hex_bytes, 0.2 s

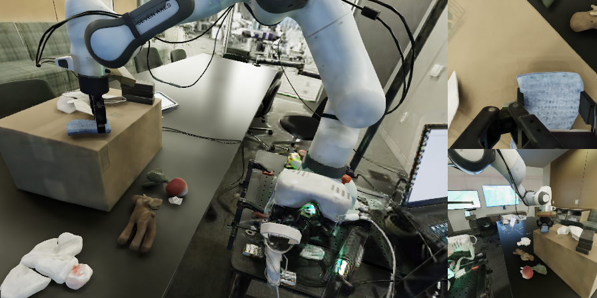R -340 379 640, -1 100 0, 54 1 -84, 59. Camera 664, 9 53 84, 99 -16 0

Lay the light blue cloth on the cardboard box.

800800800800800800C83
